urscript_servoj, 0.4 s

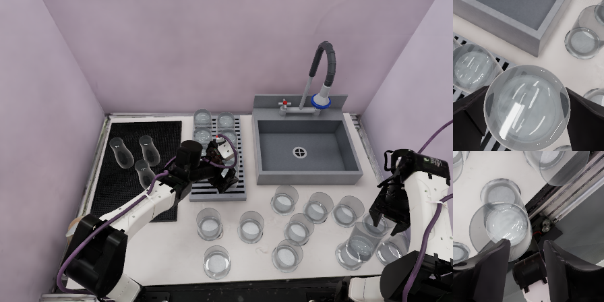R joints -21 83 81 -88 17 21, 178 -412 190, -10 -27 -96, -65 -71 27, 37. L joints -28 92 61 5 29 14, 367 25 175, 47 -79 -39, -86 -50 -1, 71. Camera -85 46 934, 57 -1 -82, 0 -100 1
servoj([-0.3604, 1.4561, 1.4111, -1.5282, 0.3030, 0.3725]) # right
rq_move(146) # right
servoj([-0.4939, 1.6072, 1.0570, 0.0880, 0.5005, 0.2433]) # left
rq_move(42) # left

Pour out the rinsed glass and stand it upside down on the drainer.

servoj([-0.3615, 1.4602, 1.4153, -1.5554, 0.3073, 0.3786]) # right
rq_move(147) # right
servoj([-0.4928, 1.6092, 1.0596, 0.0750, 0.5100, 0.2435]) # left
rq_move(165) # left
